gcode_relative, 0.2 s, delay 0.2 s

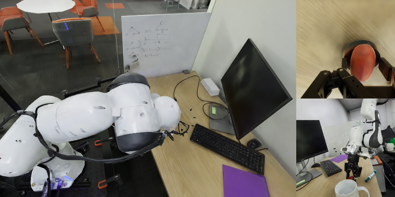R 587 173 30, 24 30 -92, -78 63 0, 60. Camera 230 -324 892, 27 62 -74, 95 -31 8

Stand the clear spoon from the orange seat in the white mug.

G91 G1 X-0.4 Y-0.1 Z0.2 A0.0 B0.0 C0.0 S59.1
